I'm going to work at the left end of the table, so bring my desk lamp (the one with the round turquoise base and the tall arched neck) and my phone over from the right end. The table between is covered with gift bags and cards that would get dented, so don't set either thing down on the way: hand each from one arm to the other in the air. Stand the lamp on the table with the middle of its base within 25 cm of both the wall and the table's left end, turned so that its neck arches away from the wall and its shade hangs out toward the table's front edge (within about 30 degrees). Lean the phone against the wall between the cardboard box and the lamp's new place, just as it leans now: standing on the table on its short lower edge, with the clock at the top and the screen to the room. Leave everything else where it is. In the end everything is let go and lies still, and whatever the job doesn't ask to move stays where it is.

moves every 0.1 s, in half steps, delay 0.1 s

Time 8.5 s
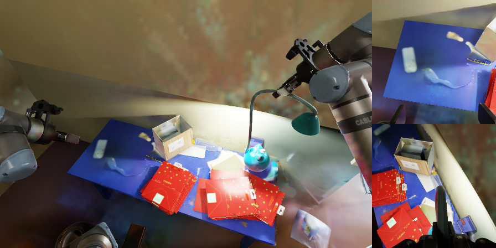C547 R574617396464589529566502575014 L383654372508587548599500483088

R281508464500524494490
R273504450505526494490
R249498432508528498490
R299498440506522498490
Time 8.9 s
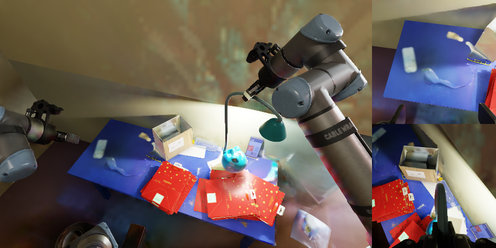C547 R543618391472590533575499566015 L383654372508587548599500483088

R291494426509524502490
R292490415510524505490
R283486401512526507490
R284482388514524511490
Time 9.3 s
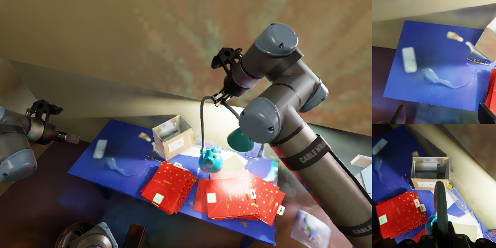C547 R518617382475588540581497558014 L383654372508587548599500483088

R298482386514522513490
R324482391512520513490
R358484406510516512490
R396488428507512508490
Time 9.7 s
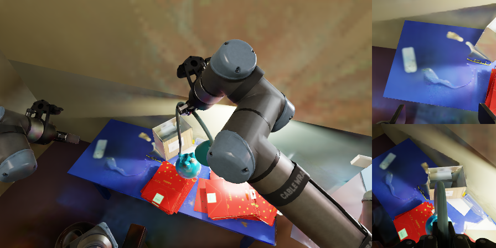C547 R497615370475585546586498551014 L383654372508587548599500483088

R434492453504508507490
R461496474503504503490
R480498487
R490500495
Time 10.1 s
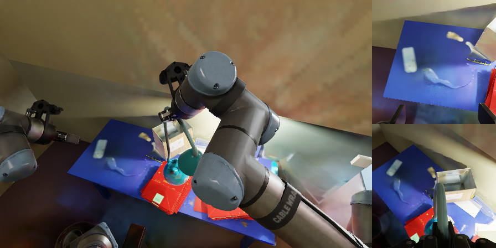C547 R487614363474583549588500547014 L383654372508587548599500483088

R495500497
hold
hold
hold
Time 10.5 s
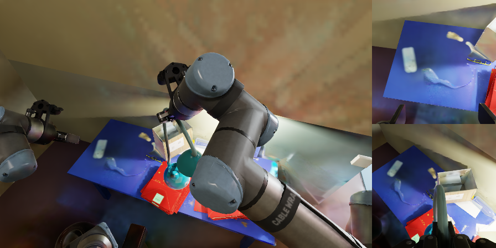C547 R486614363474583549588500547014 L383654372508587548599500483088

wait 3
L503500503
L516502512502502501500
L535504525507506502500
L558508541511510503500
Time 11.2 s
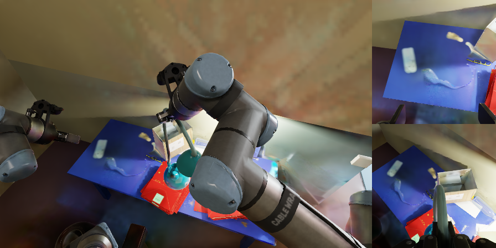C547 R486614363474583549588500547014 L384654372508587549599500483088

L587512556517516501500
L619514565521520500500
L653514568527524498500
L685514562530526495500
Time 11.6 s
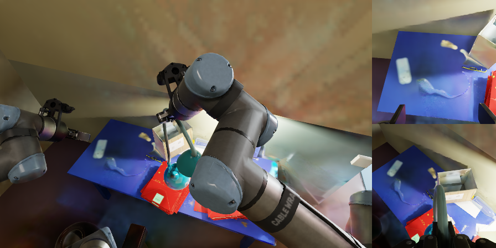C547 R486614363474583549588500547014 L393654378510584553597502478088

L715512550533530490500
L738510530535532485500
L754508507534534482500
L761504482533534476500
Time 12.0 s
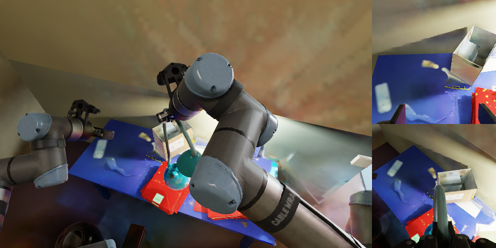C547 R486614363474583549588500547014 L417656385519576562594503467088

L701504476525526480500
L696502457523526479500
L687500441520526477500
L683500428520526475500
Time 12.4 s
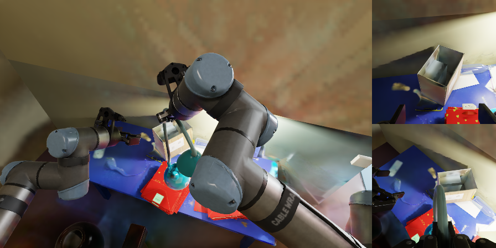C547 R486614363474583549588500547014 L444656383534565568590500455088

L673498420515526475500
L646498422512522478500
L609500437509518483500
L569500457505512488500
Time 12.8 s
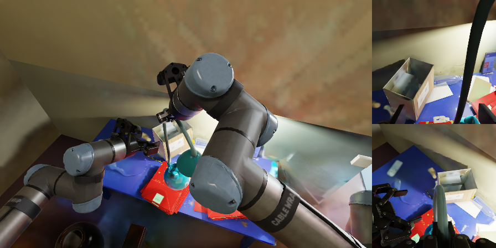C547 R486614363474583549588500547014 L465655374547556568584495446088

L540502474504506493500
L521502486
L510502493
L503502497
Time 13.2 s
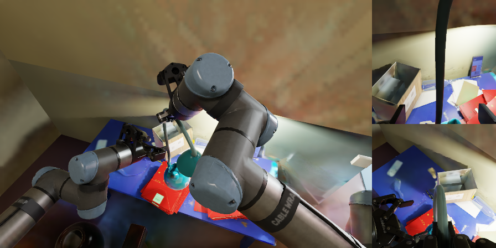C547 R486614363474583549588500547014 L471655370552553567582493443088

hold
hold
hold
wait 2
L507508508498500501460
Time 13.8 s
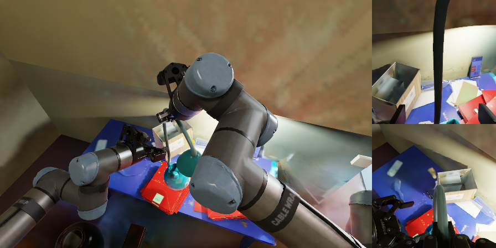C547 R486614363474583549588500547014 L471656370552553568582493443088

L513514515500500500460
L517518522500502500460
L520518525
L521520527500500500475
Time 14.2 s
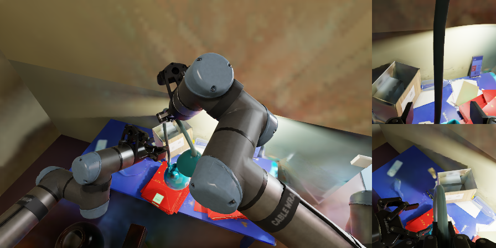C547 R486614363474583549588500547014 L472657371552553567582493443063

L520518525500500500492
L517514524
L517512522
L514512521
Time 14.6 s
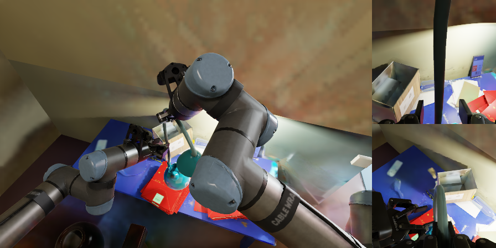C547 R486614363474583549588500547014 L475660374552553567582493443047

L514510519
L513508517
L511508516
L510506514
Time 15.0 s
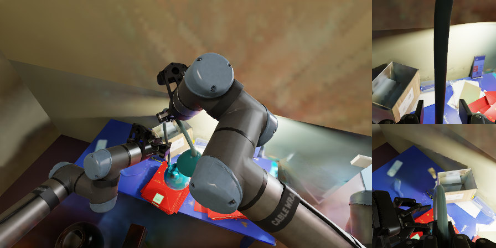C547 R486614363474583549588500547014 L477662377552553567582493443047

L510506512
L510504512
L507504510
L507502510
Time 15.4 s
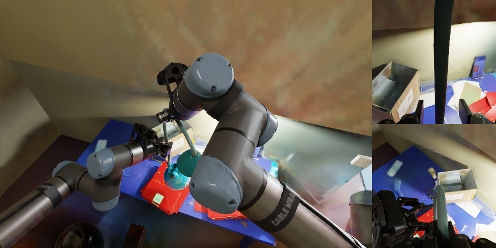C547 R486614363474583549588500547014 L478663378552553567582493443047

L507502508
L507502508
L506500507
L504500507
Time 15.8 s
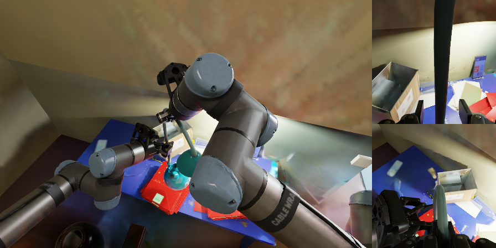C547 R486614363474583549588500547014 L478664379552553567582493443047

L504500507
L504500507
L504500507
L504500507
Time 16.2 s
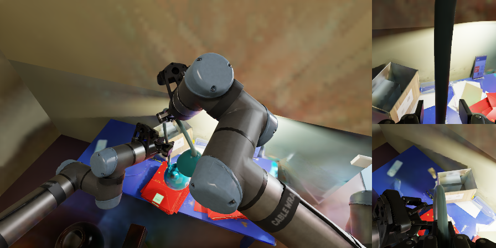C547 R486614363474583549588500547014 L479665380552553567582493443047

L506500507
L506500507
L506500507
L504500505
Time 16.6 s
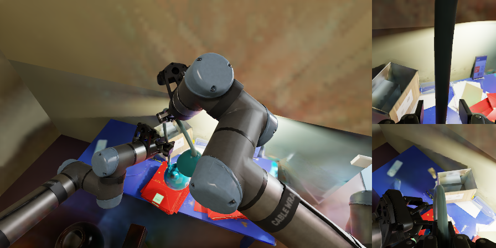C547 R486614363474583549588500547014 L479665380552553567582493443047

L504498505
L501498504
L501496502500500500460
L501496502500500500460
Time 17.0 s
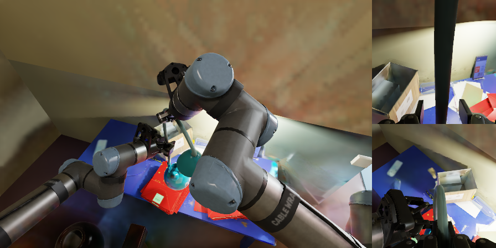C547 R486614363474583549588500547014 L480665381552553567582493443047

L501496502500500500460
hold
L500498500500500500470
L502500499500500500486
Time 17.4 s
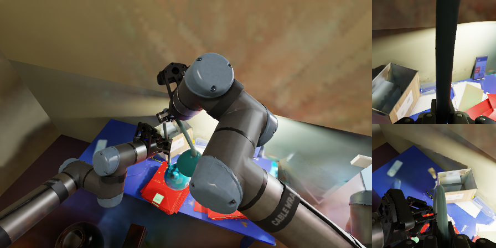C547 R486614363474583549588500547014 L480665381552553567582493443014

L500500500500500500486
L500500500500500500486
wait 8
R500502500500500500540
R500502500500500500540
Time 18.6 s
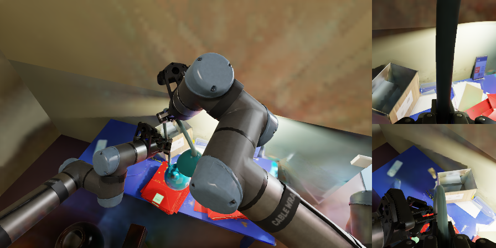C547 R486614363474583549588500547014 L480665381552553567582493443014

R500502500500500500540
R500502500500500500540
R500500500500500500540
R500500500500500500540
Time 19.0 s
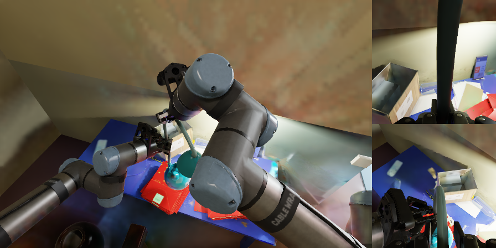C547 R486614363474583549588500547046 L480665381552553567582493443014

R500498500500500500540
R500498500500500500533
R500498500500500500532
R500498500500500500525
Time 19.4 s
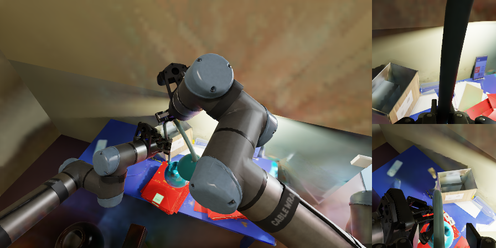C547 R486614363474583549588500547077 L480665381552553567582493443014

R500500500500500500510
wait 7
R504486491
R509470483
R518446468
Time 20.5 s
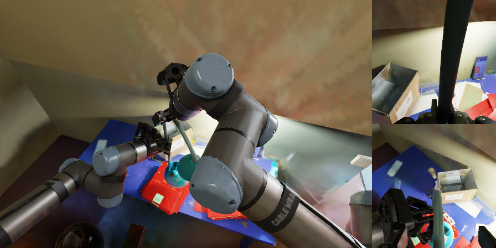C547 R486614363474583549588500547087 L480665381552553567582493443014

R524424455
R526418453
R526420453
R519440465
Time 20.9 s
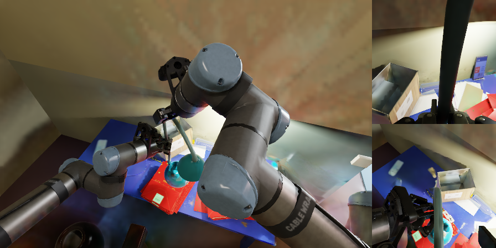C547 R488607358474583549588500547087 L480665381552553567582493443014

R512460478
R507478488
R503488495
R501494498
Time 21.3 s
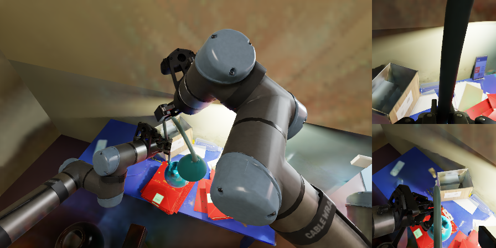C547 R490601355474583549588500547087 L480665381552553567582493443014

hold
hold
hold
hold
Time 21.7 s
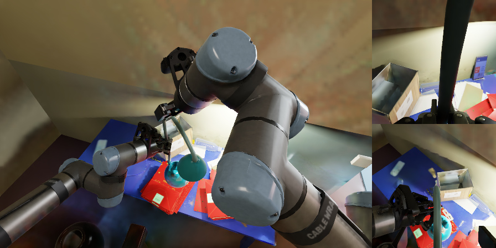C547 R490601355474583549588500547087 L480665381552553567582493443014

hold
L495502504501502502490
L477510515497504505490
L451520531495508510490
L418530547490512515490
L386536558486518517490
L360534564485520513490
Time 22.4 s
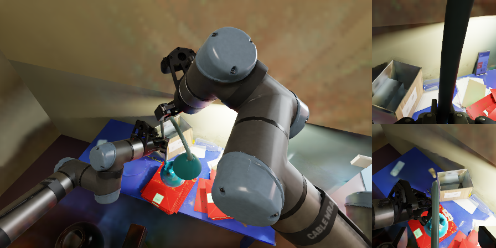C547 R490600355474583549588500547087 L473668385551558563580495440014

L340524566486522508490
L330510560487522500490
L326494553491520492490
L332478545498516486490
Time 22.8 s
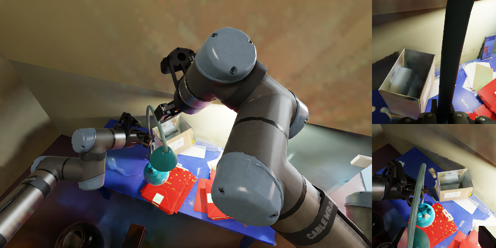C547 R490601355474583549588500547087 L457671392554563555575494434014

L346468537503512480490
L369462528507508481490
L400466521508504483490
L433474513507502488490
